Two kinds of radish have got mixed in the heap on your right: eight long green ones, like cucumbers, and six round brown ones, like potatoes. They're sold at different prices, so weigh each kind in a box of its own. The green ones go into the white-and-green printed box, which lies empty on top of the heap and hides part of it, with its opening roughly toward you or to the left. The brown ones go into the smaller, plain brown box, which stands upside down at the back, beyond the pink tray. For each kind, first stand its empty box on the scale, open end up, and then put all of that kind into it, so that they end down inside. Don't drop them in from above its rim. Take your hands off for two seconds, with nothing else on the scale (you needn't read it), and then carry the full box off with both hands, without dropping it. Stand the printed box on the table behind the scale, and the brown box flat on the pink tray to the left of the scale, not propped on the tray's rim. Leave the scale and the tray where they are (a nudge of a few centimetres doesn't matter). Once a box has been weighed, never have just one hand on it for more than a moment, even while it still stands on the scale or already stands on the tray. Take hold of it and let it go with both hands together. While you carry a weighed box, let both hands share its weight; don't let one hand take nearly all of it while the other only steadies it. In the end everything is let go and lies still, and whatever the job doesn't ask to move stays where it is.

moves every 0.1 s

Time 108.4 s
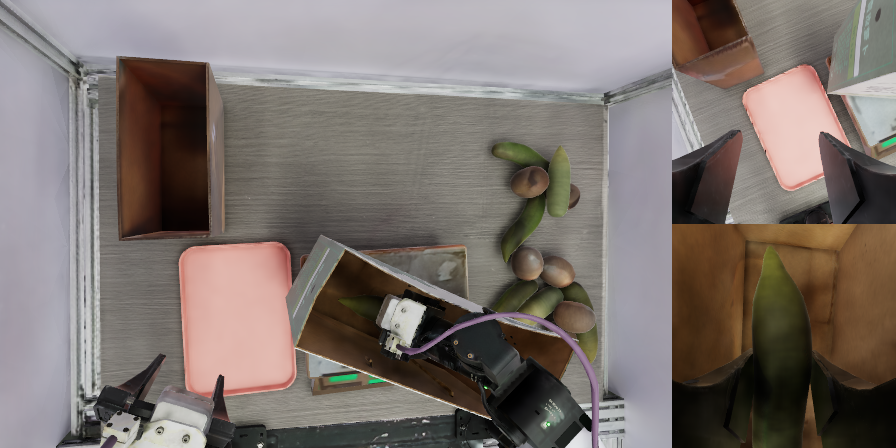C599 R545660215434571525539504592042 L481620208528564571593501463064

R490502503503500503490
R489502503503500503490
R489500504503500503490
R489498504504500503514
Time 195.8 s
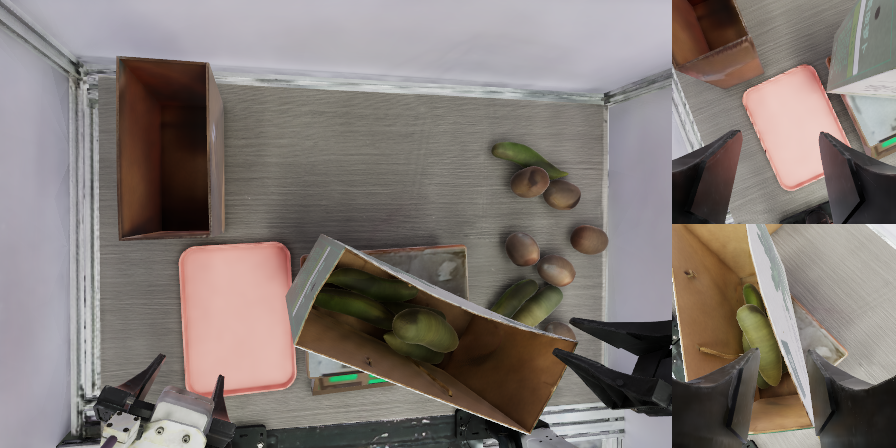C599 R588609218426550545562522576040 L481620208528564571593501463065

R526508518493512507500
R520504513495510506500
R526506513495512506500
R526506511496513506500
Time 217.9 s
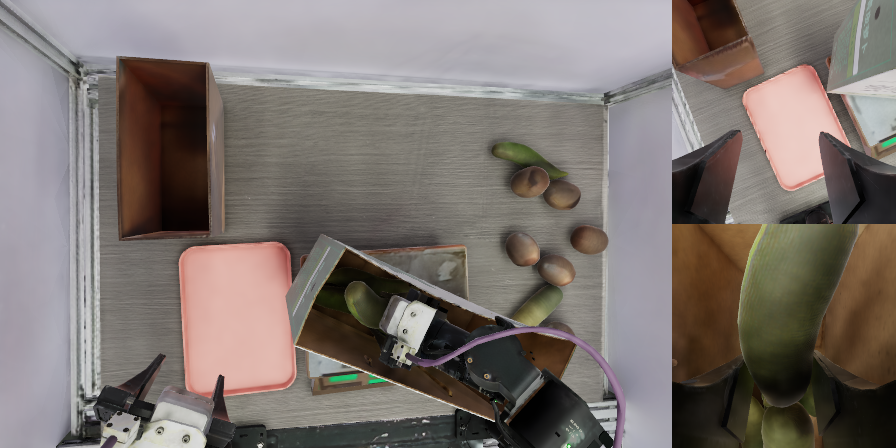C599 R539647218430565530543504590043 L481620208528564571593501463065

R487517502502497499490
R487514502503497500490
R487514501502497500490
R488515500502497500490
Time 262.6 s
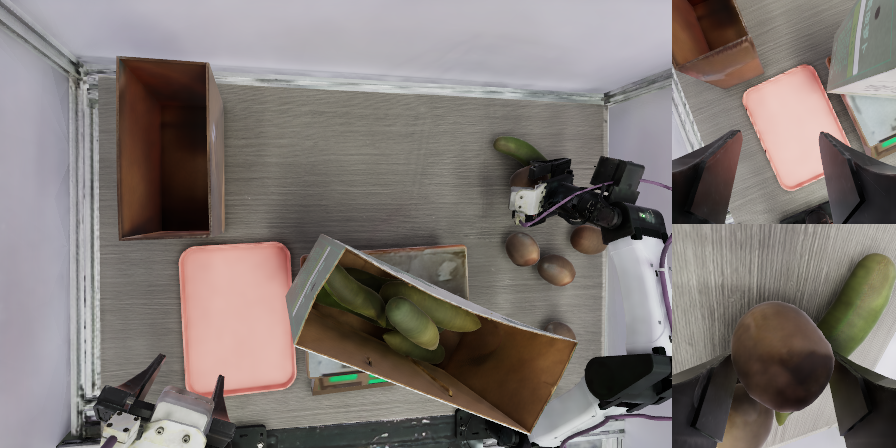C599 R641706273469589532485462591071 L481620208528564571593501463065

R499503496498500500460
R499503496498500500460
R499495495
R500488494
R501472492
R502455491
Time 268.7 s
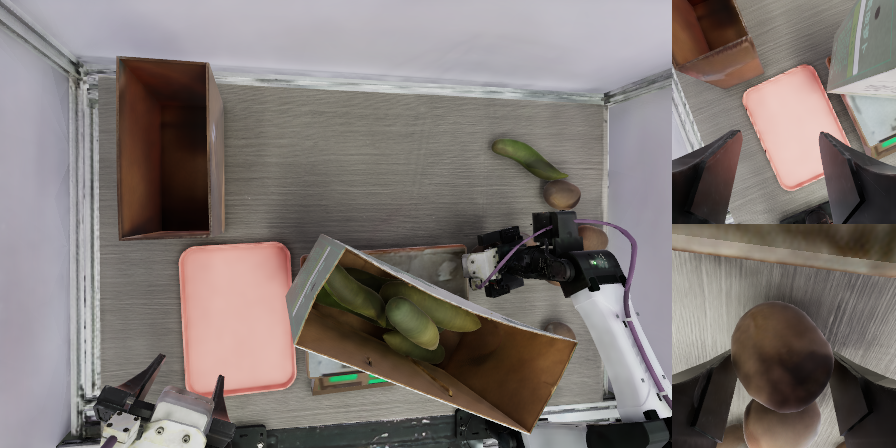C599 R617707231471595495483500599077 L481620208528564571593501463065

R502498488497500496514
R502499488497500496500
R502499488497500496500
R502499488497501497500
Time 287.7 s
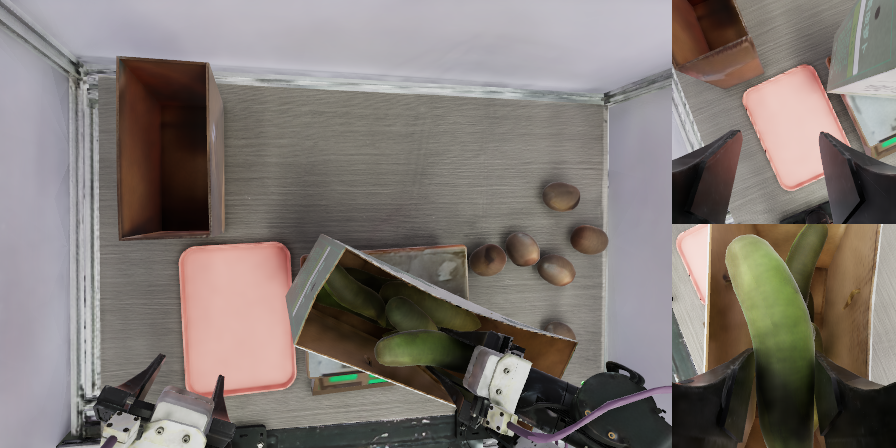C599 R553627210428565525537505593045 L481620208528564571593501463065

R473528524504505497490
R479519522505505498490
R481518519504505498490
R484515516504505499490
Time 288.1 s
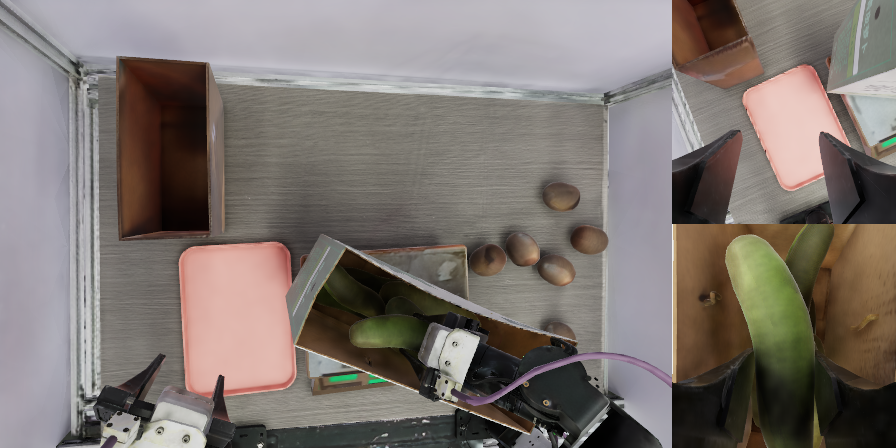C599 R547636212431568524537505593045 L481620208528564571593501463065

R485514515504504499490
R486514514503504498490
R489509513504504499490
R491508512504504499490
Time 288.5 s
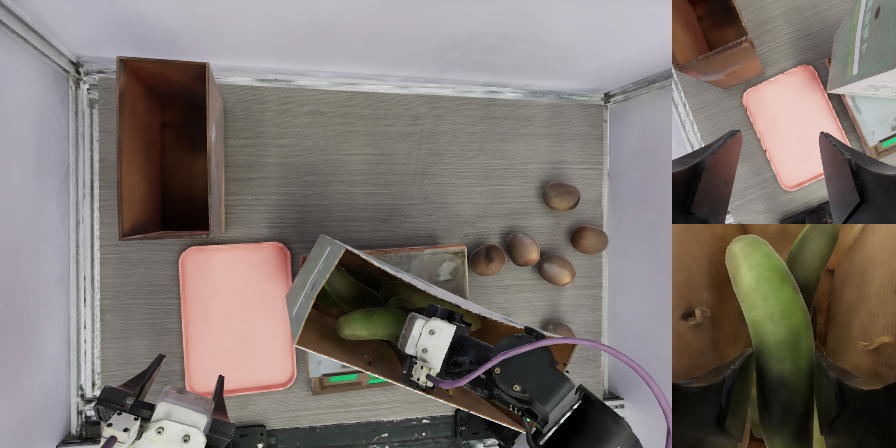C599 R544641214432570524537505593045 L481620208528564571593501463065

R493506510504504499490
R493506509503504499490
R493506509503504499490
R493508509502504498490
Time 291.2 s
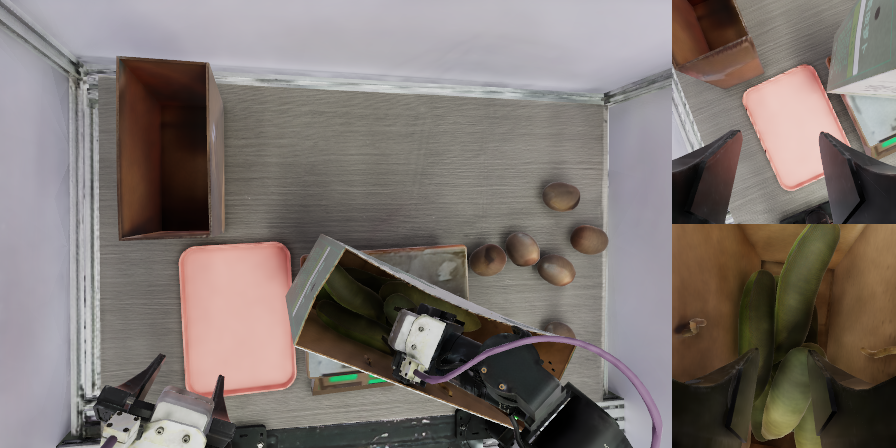C599 R544641214433570524539505592040 L481620208528564571593501463065

R527447484503499508500
R529446482503499509500
R530448480504499509500
R533446479504498509500
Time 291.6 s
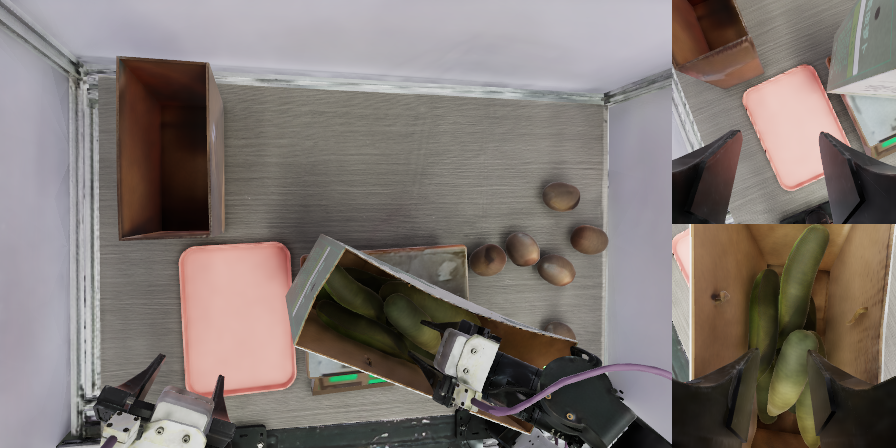C599 R550629211429566526539507592040 L481620208528564571593501463065

R529453482504499508500
R530451482505500508500
R532453481505502508500
R536451482506504508500
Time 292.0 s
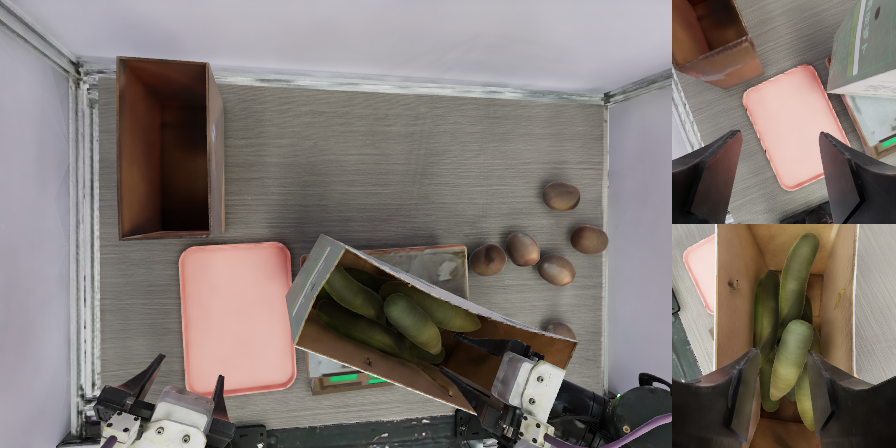C599 R556619210426560529541506591040 L481620208528564571593501463065

R533457484505503507500
R535457483506509506500
R537459483505514506500
R533467485504515504500
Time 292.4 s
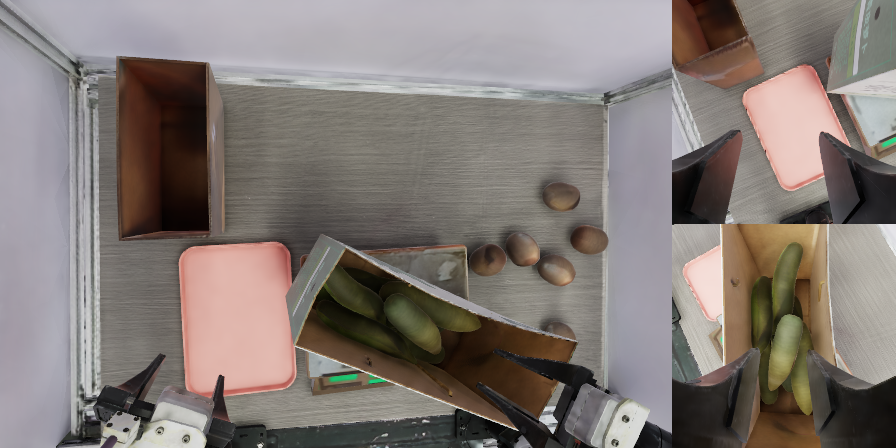C599 R564609208425555537547504588040 L481620208528564571593501463065

R536470487504521504500
R536473488505526504500
R536478487504530503500
R535480489505533504500
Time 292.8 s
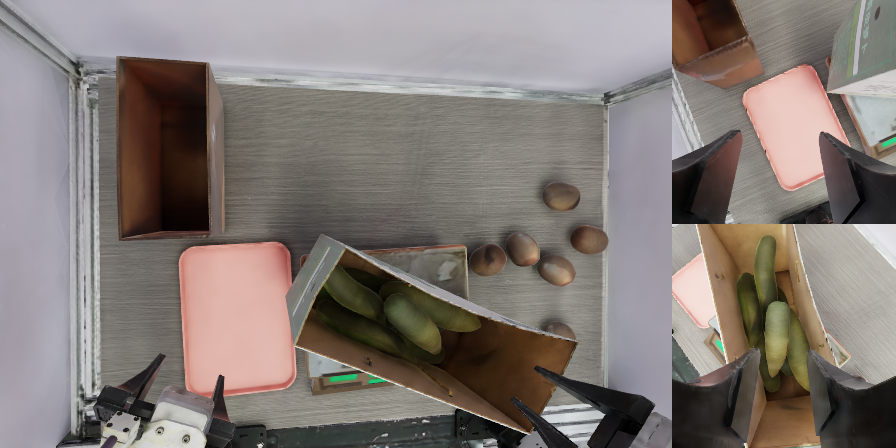C599 R573603204434553553564503577040 L481620208528564571593501463065

R530483492506533504500
R530489497505535504500
R530491500505536505507
R531492500506537505507
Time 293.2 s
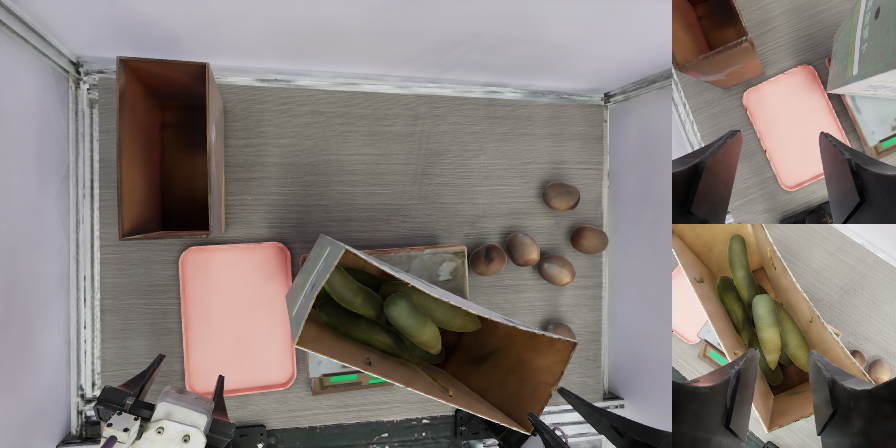C599 R578603199451552569582501557043 L481620208528564571593501463065

R533493500507538506509
R534493499508538506500
R536494499508538507507 L510492508503500498500
R536496499509538507505 L520484516506500496500
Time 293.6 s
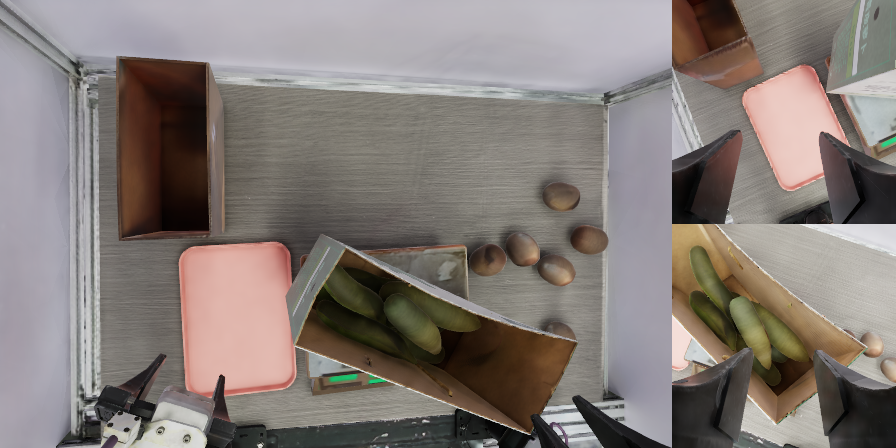C599 R583605197472549582595500532052 L482620208529564571593500462065

R531496501508531506500 L520483517507500497500
R530497501507528505500 L523478522509499496500
R530498500507525504500 L523476525511497495500
R530501498506525503500 L530472529512498494500
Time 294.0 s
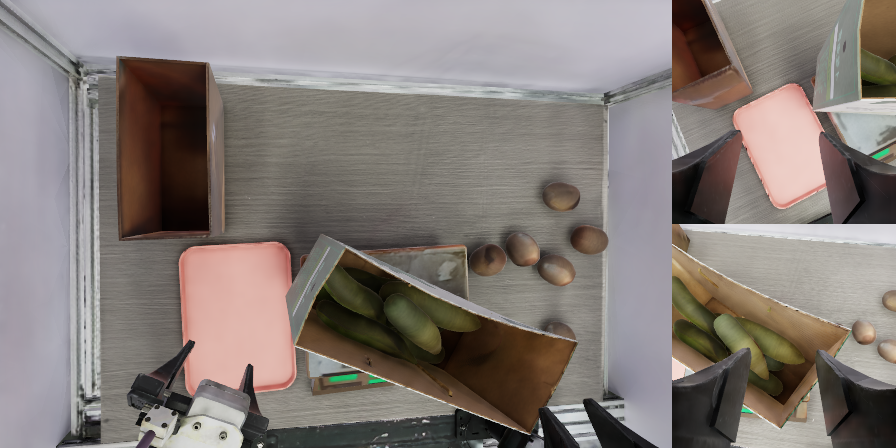C599 R587606197489544589599504511054 L490616213533559574591499459065

R527502496505521502500 L525474526511498495500
R528502497506521502500 L526476528512498495490
R528505497506521501500 L529479528512498495490
R528508497507522500500 L535479529512500495492
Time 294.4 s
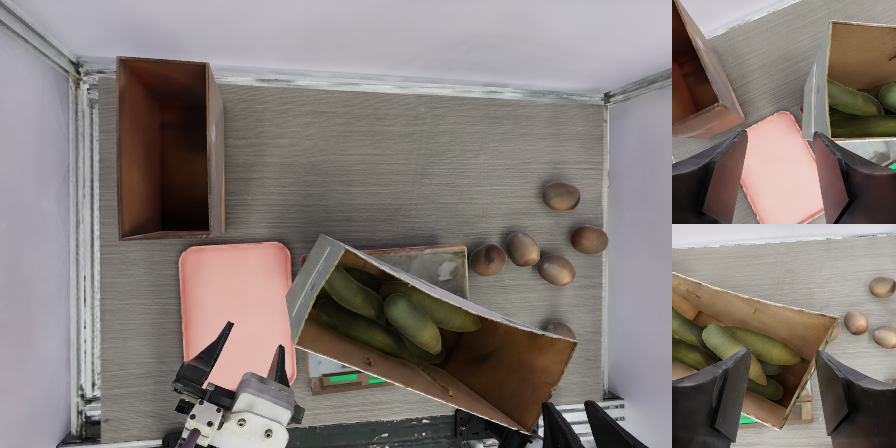C599 R590608196501541591600506496054 L500611219538550578590500456055

R526503497506518500500 L527485525509499496500
R526503499507517500500 L524495526507499497500
R525502500507516500500 L521500523506498497500
R523505500507515499500 L523502520506499497500
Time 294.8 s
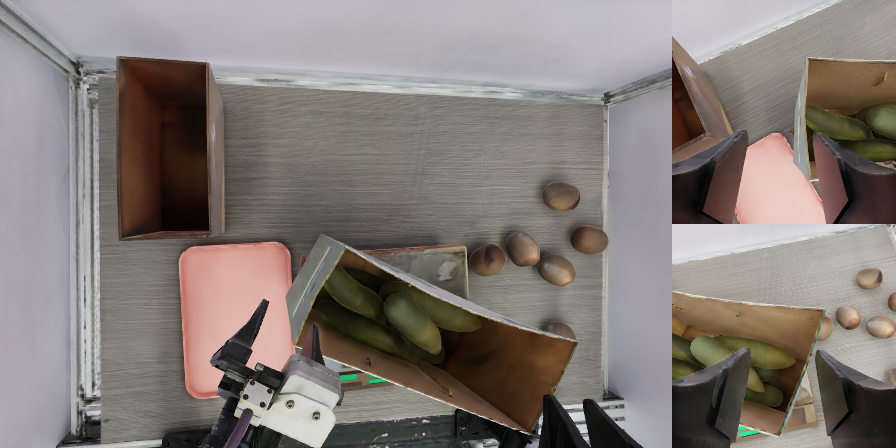C599 R593611196512539591598508483054 L509611224541545579589500454055

R522502499506514499500 L521504518505500498500
R521500499506512498500 L517502517505499498500
R520498498506510498500 L513501515504499498500
R517500499505509496500 L511504513
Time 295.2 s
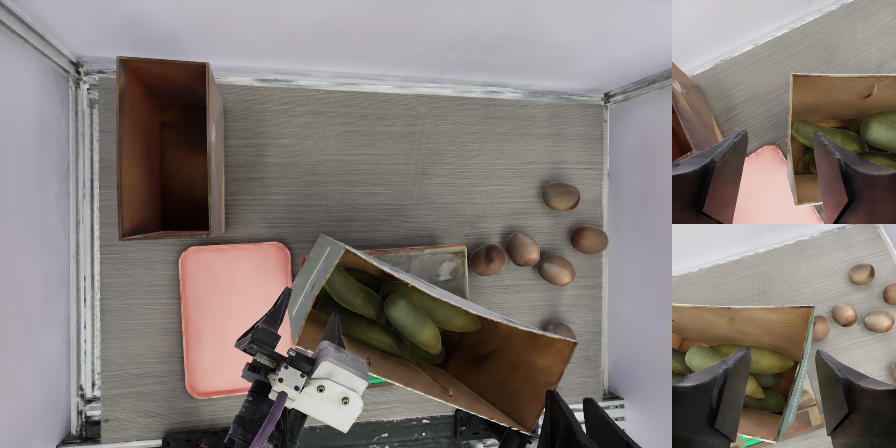C599 R595613195518537591596512476054 L514612227544542579588500452055

R515501500504507495500 L509507510500499499500
R514501501504507494500 L508509508
R513502501503506494500 L507509507499500500500
R513502501503506493500 L507510506
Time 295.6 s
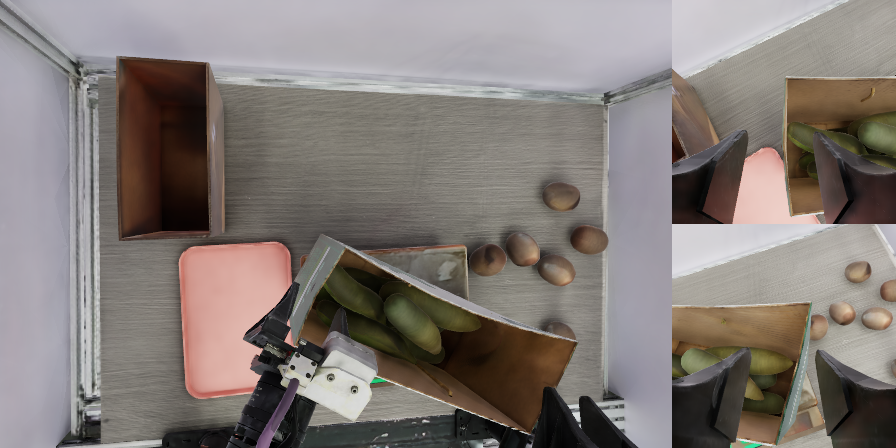C599 R595615195521537590596512473054 L516614228544543579587500451055

R513501501503505493500 L506509505499500501500
R513499501503505493500 L505507505
R513497501503504494500 L504504505
R513495501504504494500 L502504505
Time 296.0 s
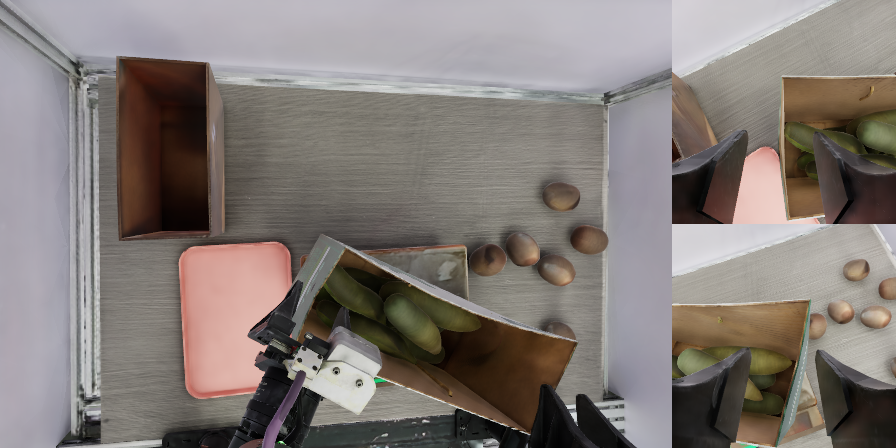C599 R595616195522537590595511472054 L517615228545544578587500450055

R513495501504504494500 L502503505
R513495501504504494500 L501503505
R512495500503503495500 L501503505
R509496500502502496500 L501502504
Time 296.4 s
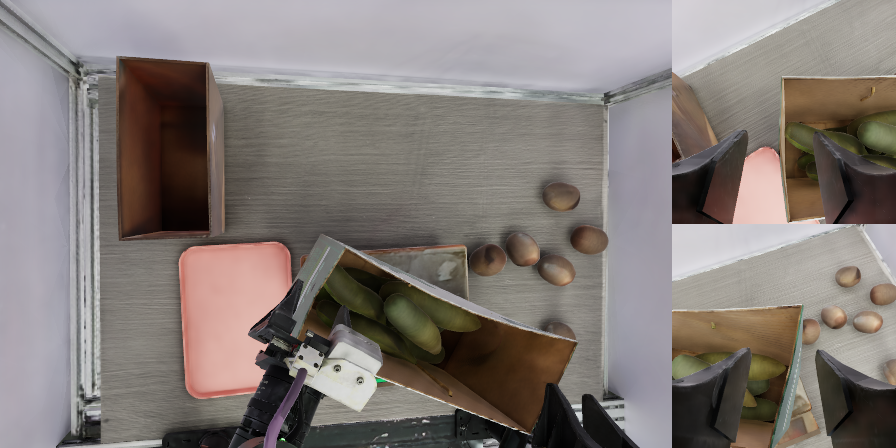C599 R597615196525534590595508470054 L517615228544544578587500451055

R506497500 L501502504
R504498500 L501502502
R502499499
hold
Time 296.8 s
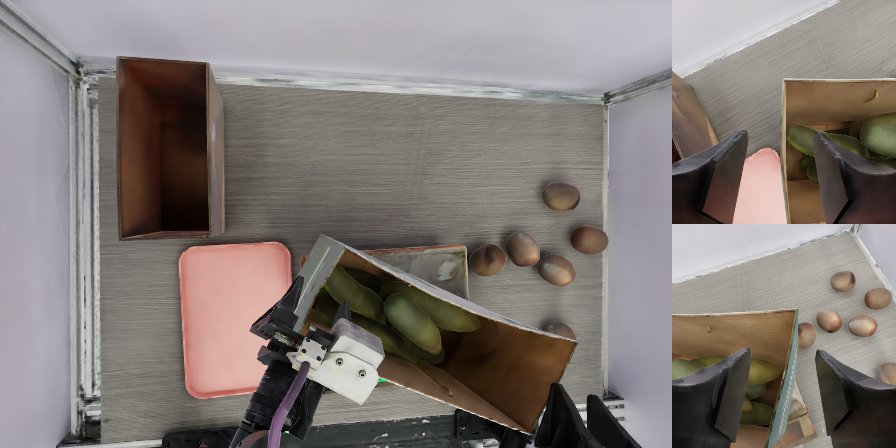C599 R598615196527533591595507469054 L518616229544544578587501451055

hold
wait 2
R502510502498503500494 L501506503501500499493
R503519504497505500494 L503514507501500499493
R503527505495507500489 L504521508501499499489
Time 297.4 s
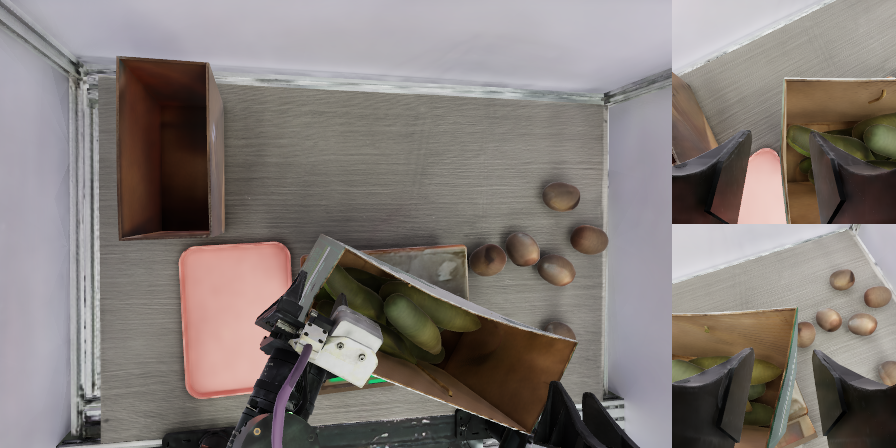C599 R598617196529533590594506467048 L518621231543546577587500451048

R504531506495508500493 L503516506503499498493
R503524504495506501493 L501507502505499498493
R502521503495505500500 L499499498505500498500
R499514501496502501485 L498490497505500497485
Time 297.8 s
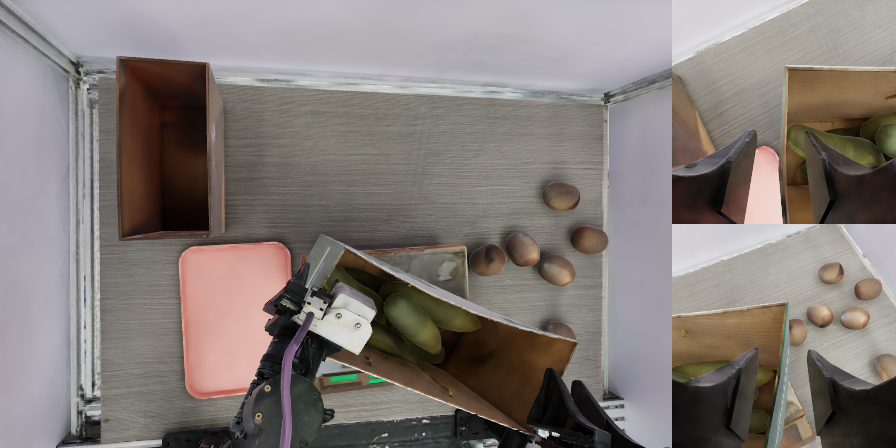C599 R600622198535534587592504461039 L519630233543548577588500452038

R498512500496501500486 L499487496505500498487
R497511500496500500490 L498488496504500498491
R497509500496500500500 L498490496503500498500
R498509500496500500500 L498490495
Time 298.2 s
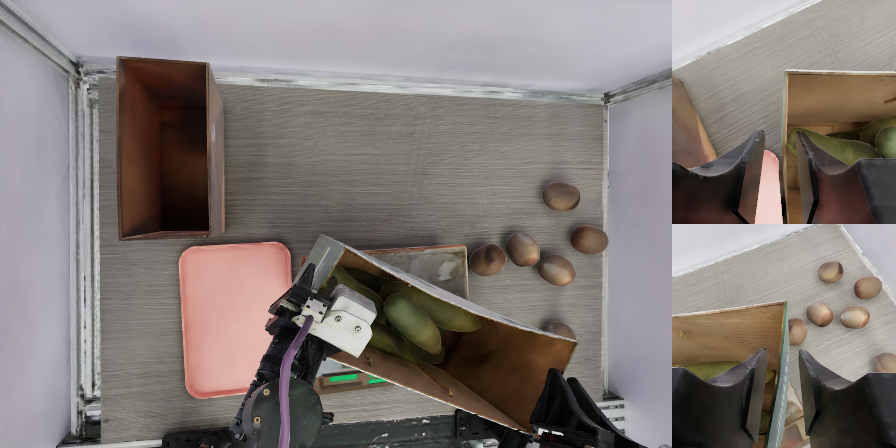C599 R600623198536534587592504461027 L519629233543546578588500452027

R497509500496500500500 L498490495
R497509500496500500473 L497491495502500499472
R498507500497500500473 L498494497502500499472
R499504499498500500483 L499498499501500500483
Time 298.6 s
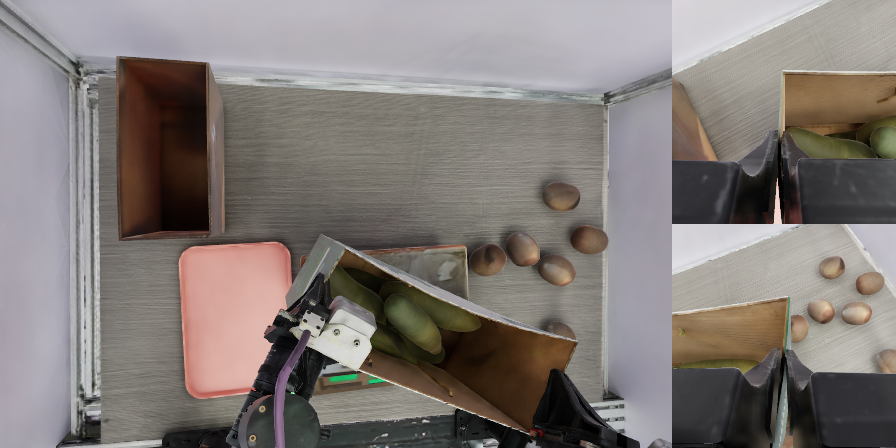C599 R599624198536536586592505460005 L519626232544544578587500451003

R500503499498500499495
R500503499498499499495
R500503499498499499495
R500498500 L498495499500499501497
R501493501498499498495 L498490498500498501497
R501491502 L497488496500497500497
R501490503498499498495 L496486496500496500497
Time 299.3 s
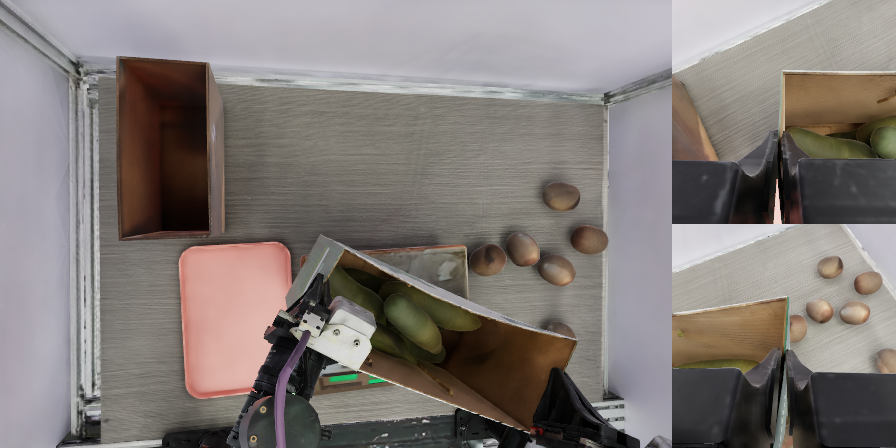C599 R599624199537537585591503459005 L519626231543544579588500452004

R501489503 L496485495500496500497
R501489503499498499496 L495485495501496500497
R501489503500498499496 L495485495501495499497
R500489504500499499496 L495485494502495499497
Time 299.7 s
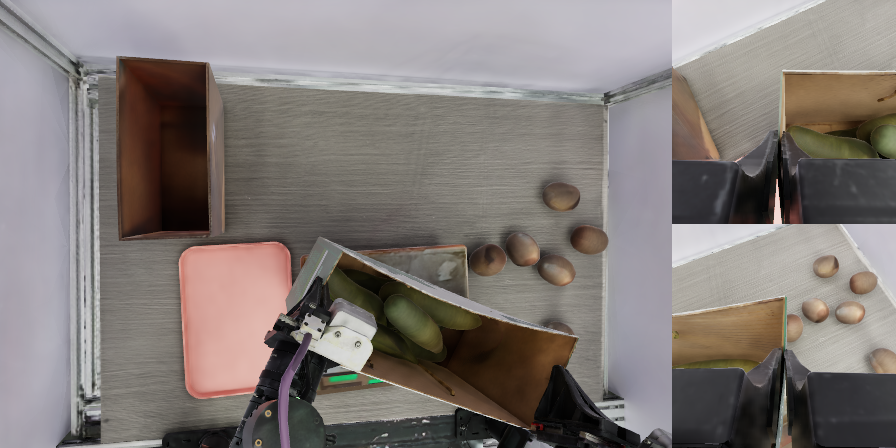C599 R600624199538538584591501459004 L519627230541546579589500454004

R500488504 L494484494502495499497
R500487504500499499497 L494484494502494499497
R499487504 L494483494503494499497
R499486504 L493483493503494499497
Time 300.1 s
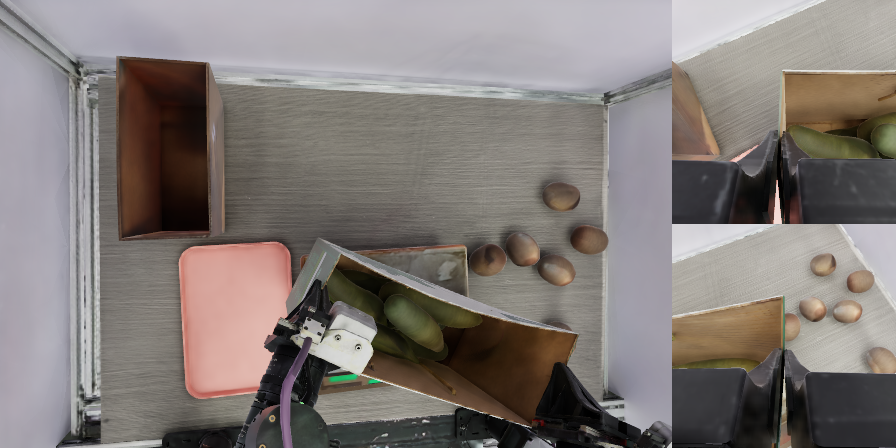C599 R600624200539540583591499458003 L518627230539547580590500456004

R500485505501498499497 L493482492503494498497
R500485506502498499497 L493482491503493498497
R500484507502497499497 L492482491503493498497
R500484508504496500497 L492481490503493498497
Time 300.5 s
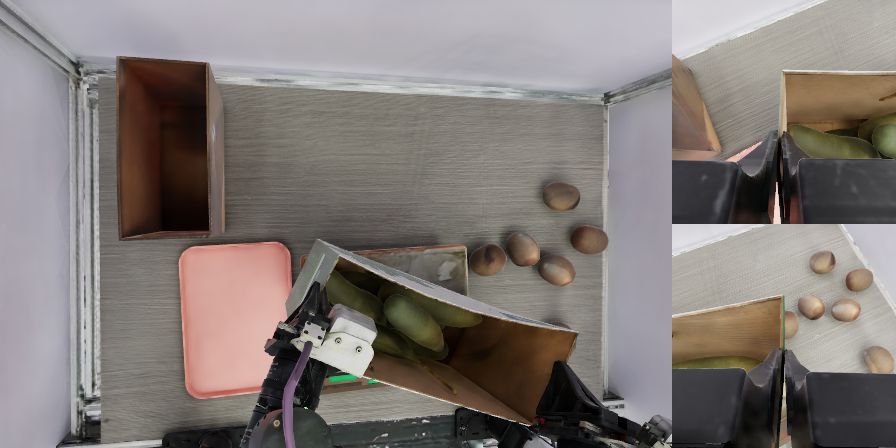C599 R600624201539542582591497459003 L518627229536547580591501458004

R500483509504496500497 L492480490503493498497
R500482509505495501497 L492479489503492497497
R500480509506495501497 L492477490504492497497
R500478509507495502497 L492475489504493497497
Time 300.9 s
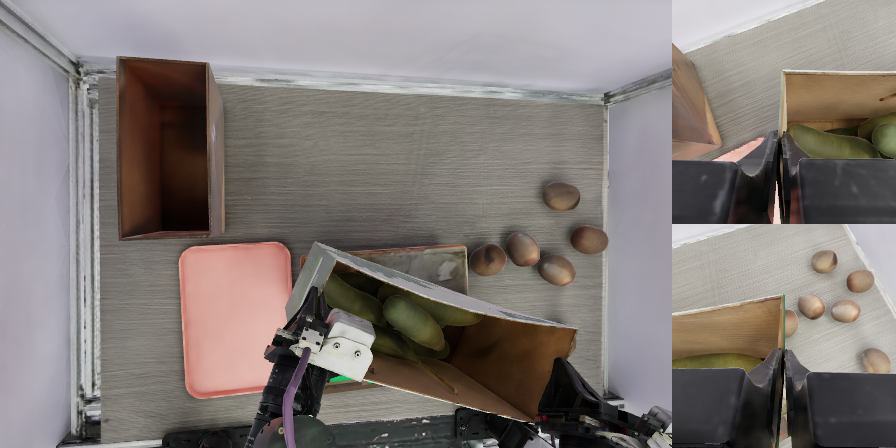C599 R600624202536544582592494462004 L517627227533548581592501461004

R500475510508496502497 L492473490504493497497
R500473510508496502497 L493470491505493497497
R500473508509497502497 L494470492505494497497
R500473507510498503497 L494470493506495497497
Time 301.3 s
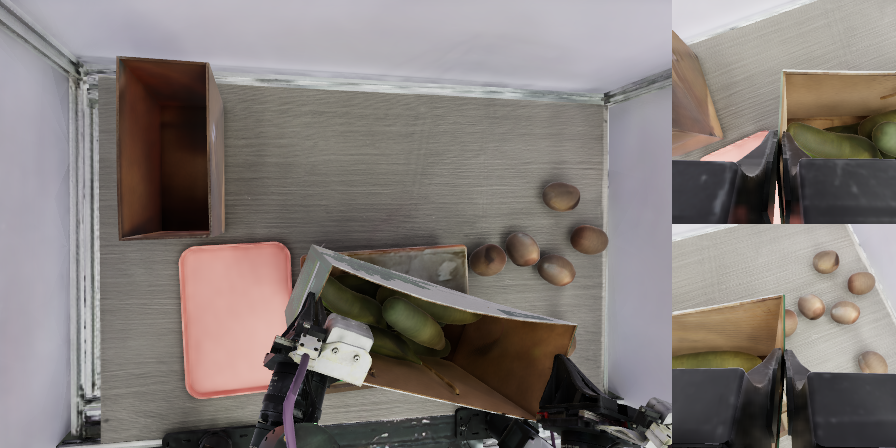C599 R600624203534546582593492465004 L516627226530550581593501464004

R500473506510498504496 L495470495506496497497
R500473506511499504496 L496470496507496496497
R500473505511499504496 L496470496507496496497
R500473505511499504496 L496470497507497496497
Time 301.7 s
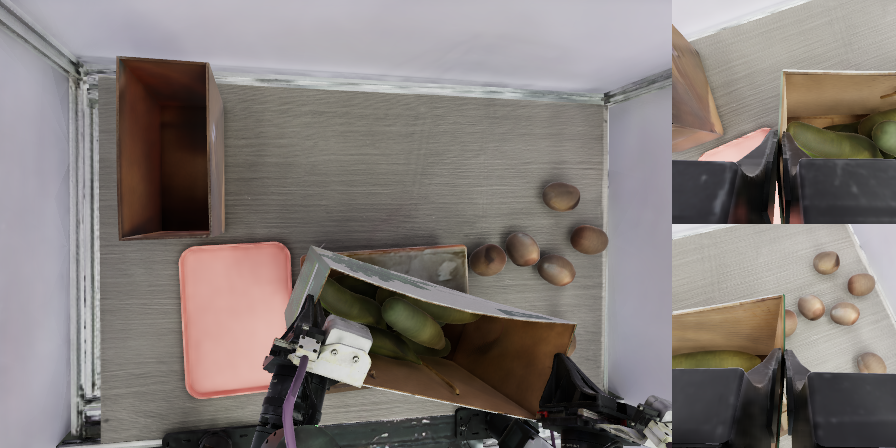C599 R600624204534546582594491466004 L516627225529551581594501466004

R501474505511500505496 L497470498507497496497
R503475504511501505496 L498471500508498496497
R503476503511502506496 L501471503510499496497
R504478503511503506496 L502472507511499495497
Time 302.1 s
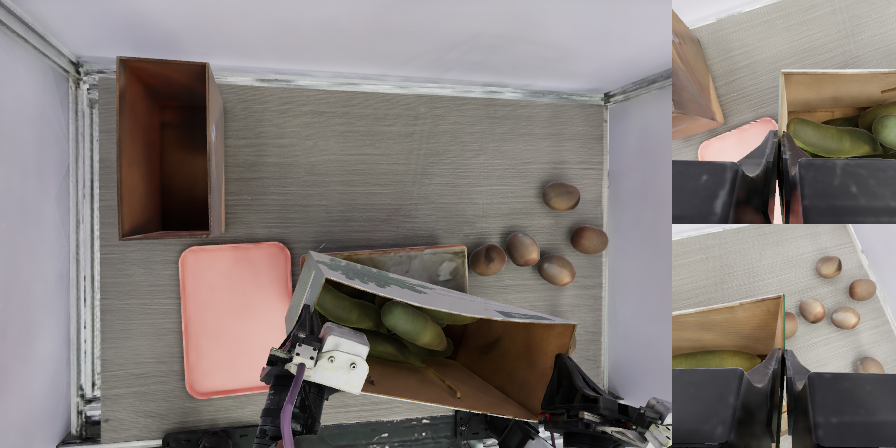C599 R600622204531545584595491469004 L515626222527554580594501467004

R504480504510504506496 L502472509511499495497
R503485504508504504496 L501475509511499496497
R503490504506504502497 L502478509510500497497
R503495504505504500497 L502482509508500497497
